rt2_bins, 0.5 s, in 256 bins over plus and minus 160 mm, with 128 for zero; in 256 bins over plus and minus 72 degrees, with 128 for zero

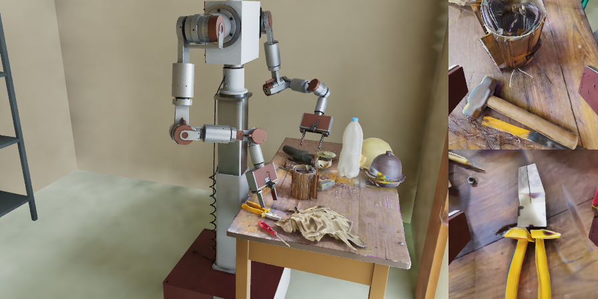R 254 -258 75, 33 -12 -94, -37 -93 -1, 84. L 367 146 220, -9 -63 -77, -99 13 1, 84. Base. Camera 598 -1787 884, -32 88 -34, 94 34 0

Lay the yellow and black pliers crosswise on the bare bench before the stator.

0 88 140 124 128 130 123 0 128 128 128 128 128 128 0 128 128 128
